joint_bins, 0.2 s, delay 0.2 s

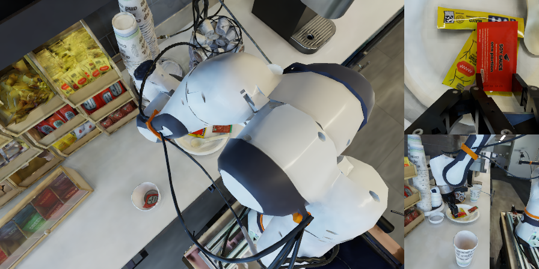R joints 1 15 0 -134 -8 135 -34, 452 -7 21, -24 -10 -97, -64 76 8, 40. Camera 176 153 882, 23 -21 -95, -68 -74 0

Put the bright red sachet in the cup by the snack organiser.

126 106 132 124 148 113 93 1
